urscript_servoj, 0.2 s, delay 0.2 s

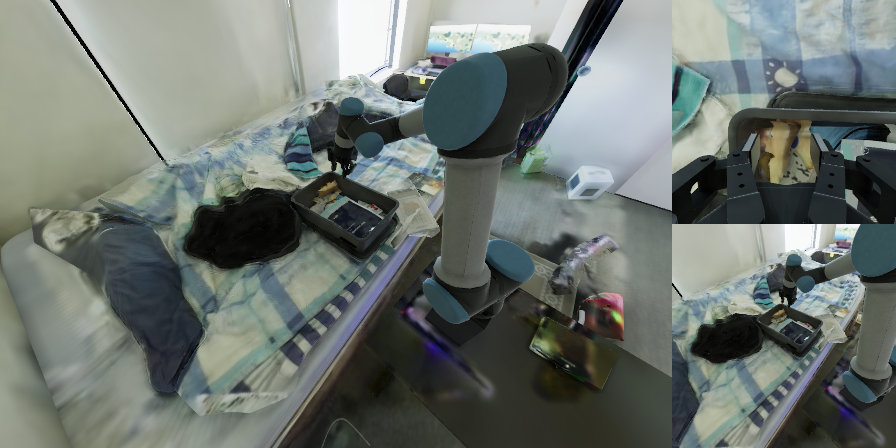R joints -198 -70 104 -137 -86 69, 639 -49 175, 23 0 -97, -97 -5 -23, 45. Camera 63 505 769, 48 -44 -76, -70 -71 -4
servoj([-3.4588, -1.2205, 1.8202, -2.3960, -1.4938, 1.2083])
rq_move(120)

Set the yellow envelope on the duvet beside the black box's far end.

servoj([-3.3826, -1.1964, 1.8431, -2.4676, -1.4891, 1.2546])
